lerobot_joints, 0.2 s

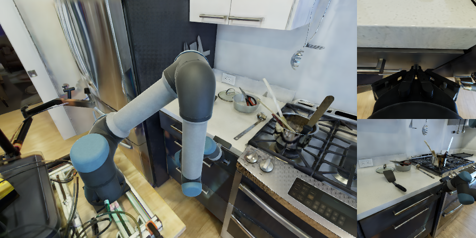R joints -222 -35 127 -210 -67 -36, 550 -180 -108, 59 0 -81, 1 -100 0, 1. Camera -62 -504 641, 55 60 -58, 72 -69 -3
{"j1.pos": -221.6, "j2.pos": -35.4, "j3.pos": 127.1, "j4.pos": -210.2, "j5.pos": -66.8, "j6.pos": -36.2, "grip.pos": 1}

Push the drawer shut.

{"j1.pos": -221.4, "j2.pos": -34.4, "j3.pos": 126.5, "j4.pos": -211.5, "j5.pos": -66.5, "j6.pos": -35.8, "grip.pos": 1}
